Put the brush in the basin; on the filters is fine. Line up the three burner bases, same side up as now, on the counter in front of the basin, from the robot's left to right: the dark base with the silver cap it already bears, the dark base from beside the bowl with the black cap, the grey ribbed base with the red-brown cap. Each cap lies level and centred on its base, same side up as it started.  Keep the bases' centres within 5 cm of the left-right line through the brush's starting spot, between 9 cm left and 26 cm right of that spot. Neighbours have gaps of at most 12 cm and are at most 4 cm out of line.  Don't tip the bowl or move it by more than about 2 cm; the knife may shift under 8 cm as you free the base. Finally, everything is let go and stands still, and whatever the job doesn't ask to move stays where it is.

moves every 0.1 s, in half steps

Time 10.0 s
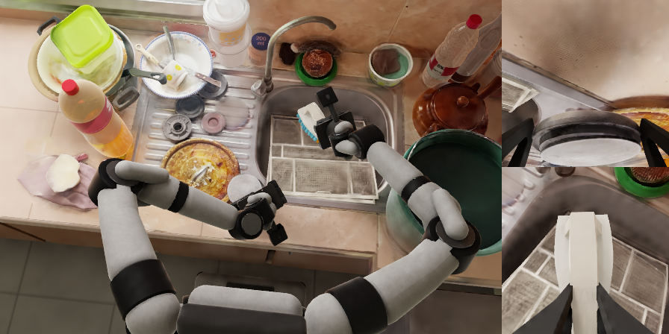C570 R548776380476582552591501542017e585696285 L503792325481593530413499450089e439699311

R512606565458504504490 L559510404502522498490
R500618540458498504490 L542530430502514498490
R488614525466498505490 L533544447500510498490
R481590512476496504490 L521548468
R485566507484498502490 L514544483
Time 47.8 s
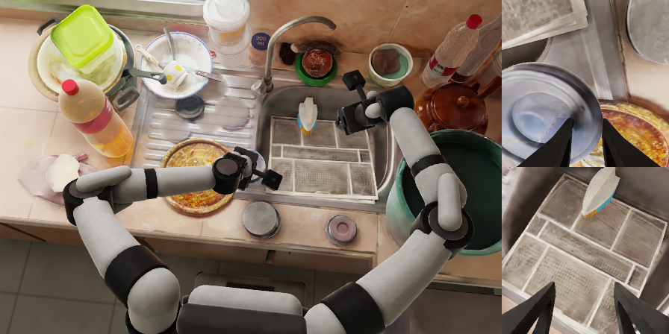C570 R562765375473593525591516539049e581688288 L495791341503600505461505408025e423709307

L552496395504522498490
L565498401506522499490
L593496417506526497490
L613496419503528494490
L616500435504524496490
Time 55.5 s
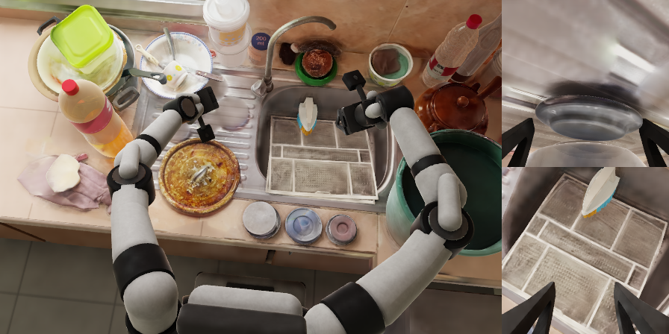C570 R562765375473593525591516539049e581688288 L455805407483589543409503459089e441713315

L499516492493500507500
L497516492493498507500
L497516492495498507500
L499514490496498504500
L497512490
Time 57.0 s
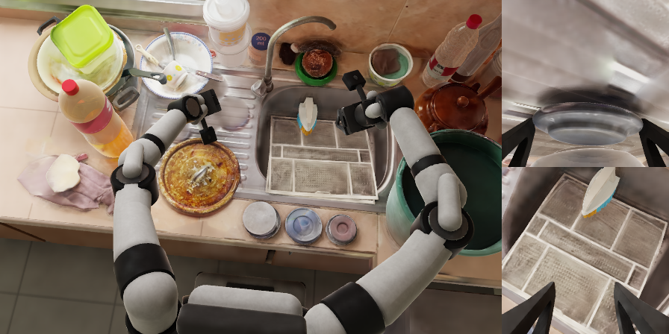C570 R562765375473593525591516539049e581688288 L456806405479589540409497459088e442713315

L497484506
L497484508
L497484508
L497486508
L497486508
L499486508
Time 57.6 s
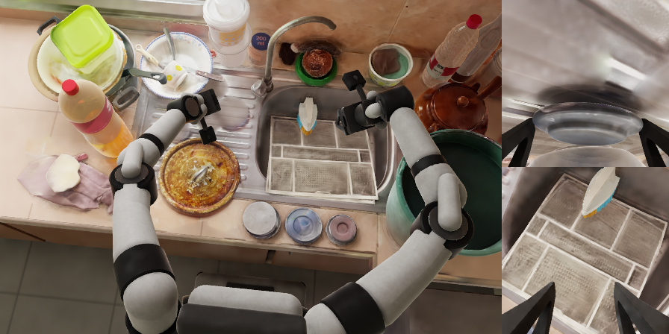C570 R562765375473593525591516539049e581688288 L456805405479589540409497459088e442713315

L499490506
L498496502
L500500500
hold
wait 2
L505490493
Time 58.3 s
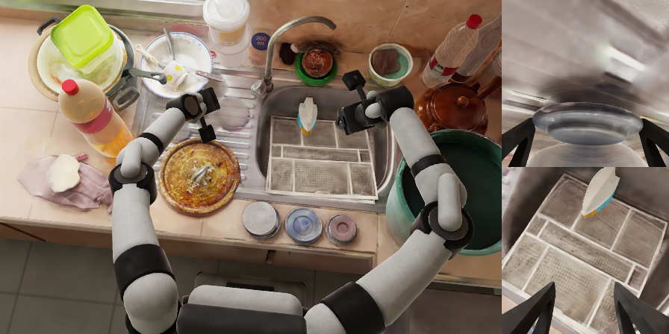C570 R562765375473593525591516539049e581688288 L456804405479589540409497459088e441712315

L507480487
L508466481
L504458480
L513454467
L522452460
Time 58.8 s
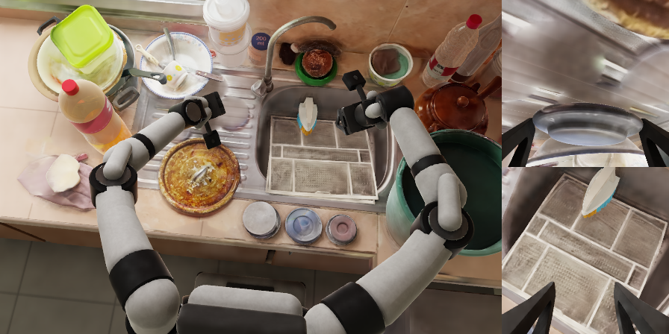C570 R562765375473593525591516539049e581688288 L461797397480590540409497459088e434705312

L544456436
L558460416
L567476399
L565484399
L565490397
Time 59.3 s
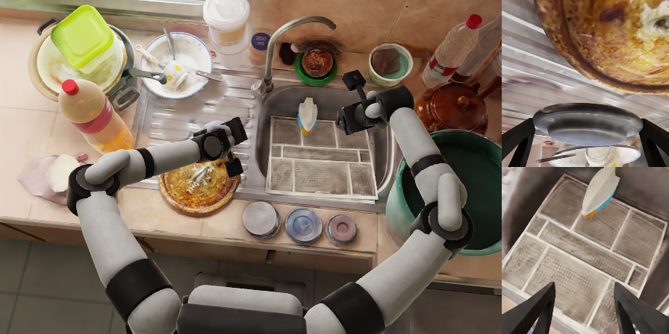C570 R562765375473593525591516539049e581688288 L477791373479589540409497459088e428696308

L568494395
L573496397
L575496397
L587496399
L591496401
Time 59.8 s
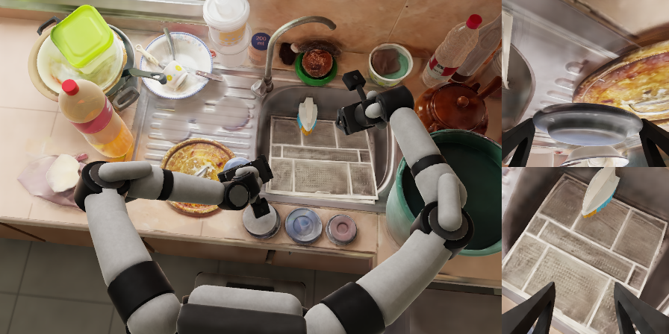C570 R562765375473593525591516539049e581688288 L495791346478589539410496457088e434696309

L598498406
L604500406
L612502411
L618504412
L621508424
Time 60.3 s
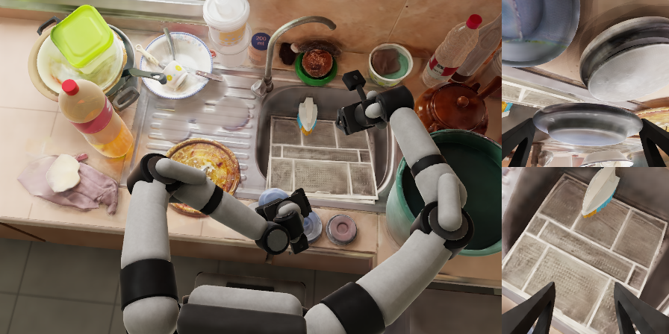C570 R562765375473593525591516539049e581688288 L520791324477589540410496458088e457703315

L618510433
L595522445e613516485
L572532455e593512481
L538532480
L522528496
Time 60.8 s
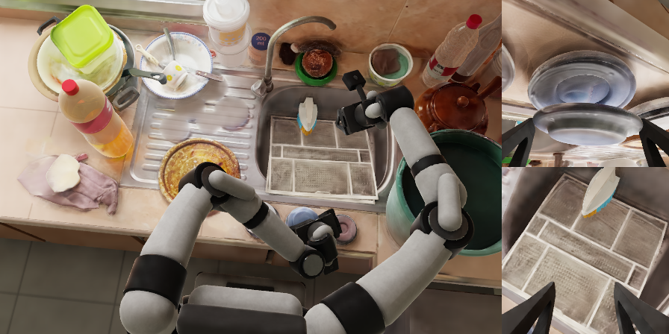C570 R562765375473593525591516539049e581688288 L536797314478589540409496459088e478708313

L508520497
L506508499
L512500499
L510500501
L510498501
L510498501
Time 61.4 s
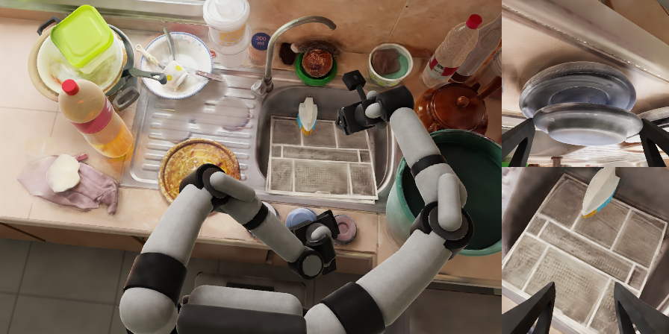C570 R562765375473593525591516539049e581688288 L536799314477589540409495459088e478709312

L508500501
L506500501
hold
hold
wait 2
L504504500
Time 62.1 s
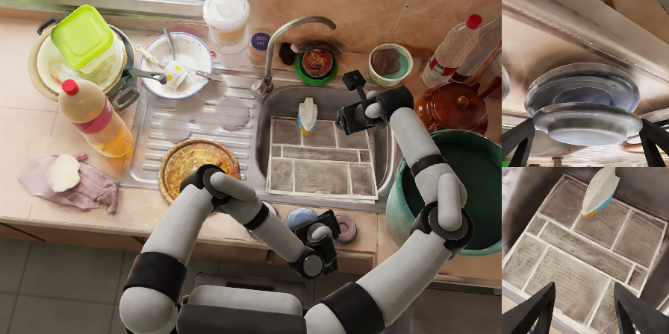C570 R562765375473593525591516539049e581688288 L536799314478589540409496459088e478710312

L508508497
L506506497500500500514
L502504496
hold
hold
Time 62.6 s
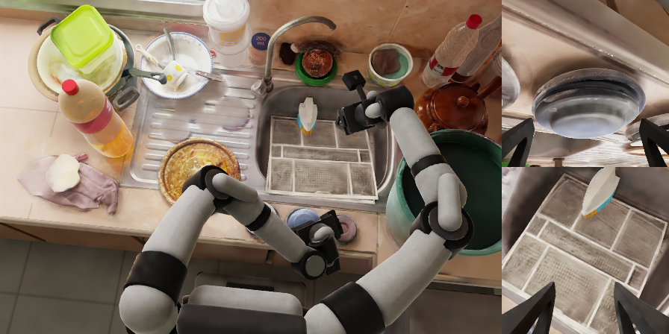C570 R562765375473593525591516539049e581688288 L538800314479589540409497458089e479711312

hold
hold
L498506500
L498510500
L498510500e510494497
L500506498e512490497
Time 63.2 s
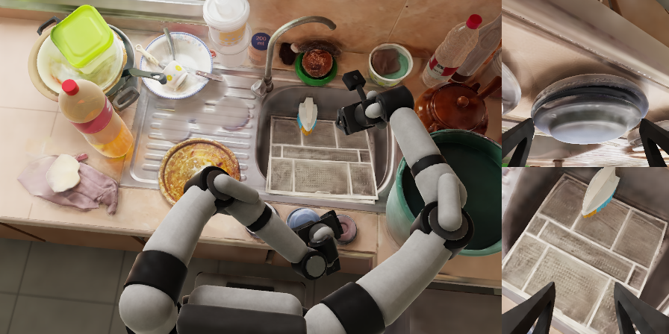C570 R562765375473593525591516539049e581688288 L538801314479589540409498458089e480711312

L498504496
L497502494
L497502492
L499502488
L504498478
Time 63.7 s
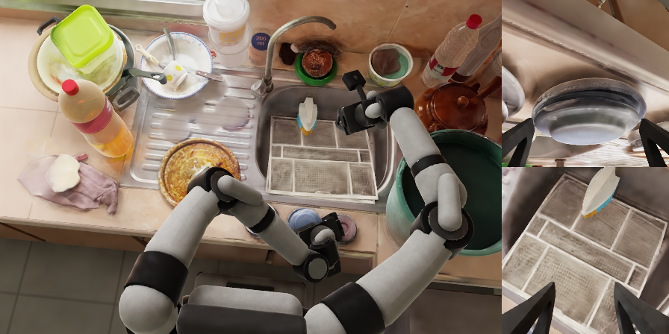C570 R562765375473593525591516539049e581688288 L539801313480589541409498459089e482710311

L509492469
L504470474
L497450484
L485444495494482497500e490450505
L472452505489462493500e479466508
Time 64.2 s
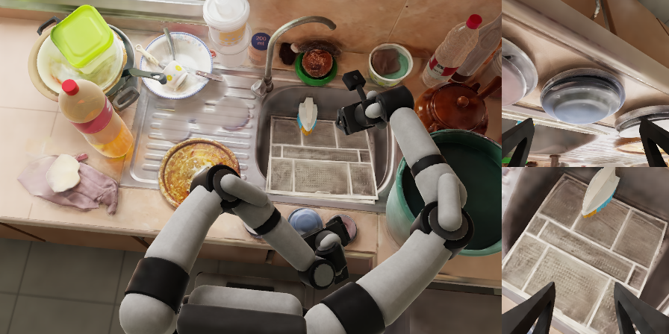C570 R562765375473593525591516539049e581688288 L540792307479591535413498451089e483704311

L467458509489456489500
L464460505487454487500
L458466500483452490500
L460470500483452488500
L476484496489472493500
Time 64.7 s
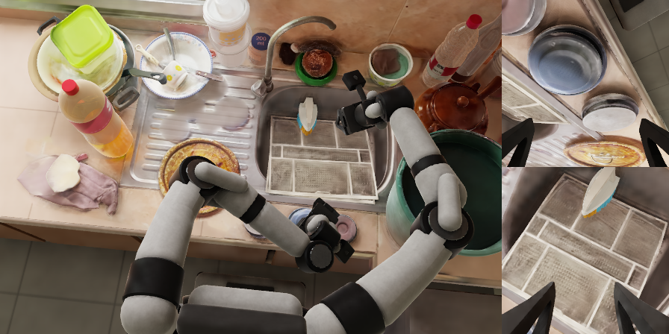C570 R562765375473593525591516539049e581688288 L533782310481596519438503422089e473704314

L485498493494492501500
L493502493
L495502490
L495502492
L495502492
L497500494
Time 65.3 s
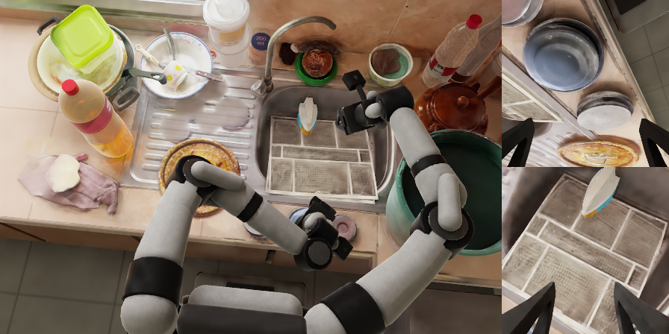C570 R562765375473593525591516539049e581688288 L532782310480596517440501420089e472704315

L497500494
hold
hold
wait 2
L475506512498500498493
L450512525498498498493
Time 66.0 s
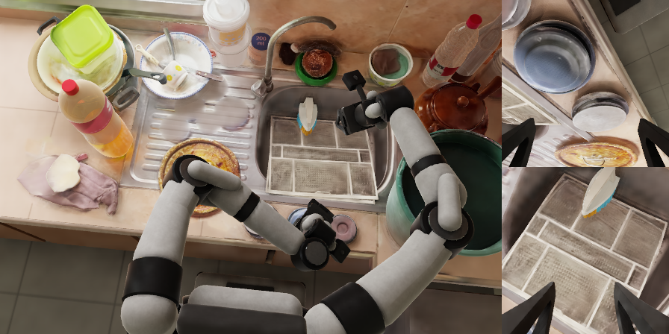C570 R562765375473593525591516539049e581688288 L529783309480597514439498421085e467704315

L412520550500494496486
L396524564499496492486
L378530570497494494486
L374530572499492494486
L393534562499494492486
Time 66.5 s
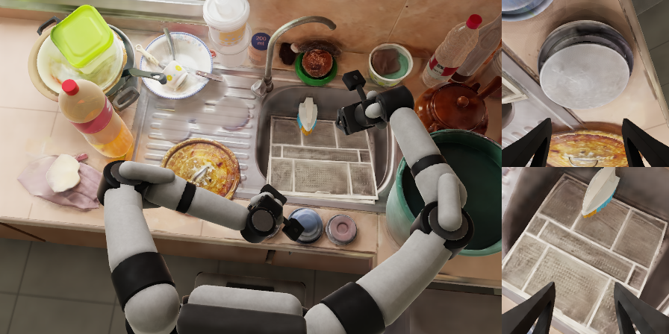C570 R562765375473593525591516539049e581688288 L502790322483598510440498420056e437706312

L411542555499494494486e412498464
L447548535502496496486e460510482
L474550521504496500486
L495546507502500500486
L502538504502500498486
